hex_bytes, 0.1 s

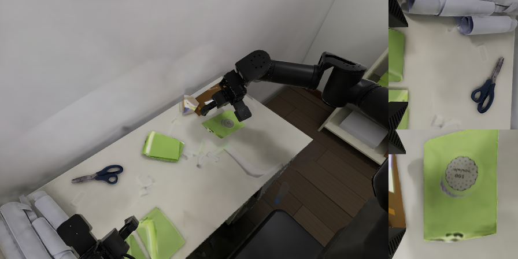R 87 753 639, -21 91 34, -85 0 -53, 108. L -239 675 93, -30 90 32, 72 0 69, 108. Camera 775, 0 82 57, 100 0 0

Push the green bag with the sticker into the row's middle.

81B803843800800800000800800800800800800007
